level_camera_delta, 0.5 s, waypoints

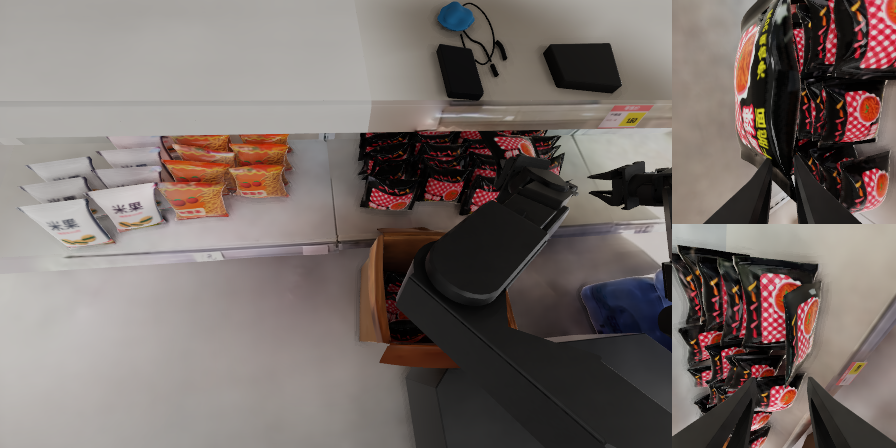R 739 635 387, -20 85 49, 34 53 -78, 40. L 428 547 368, 9 60 80, -8 80 -59, 17. Camera 820, 9 93 37, 100 -10 0

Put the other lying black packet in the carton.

R500500500500500500501 L427415333464497502496
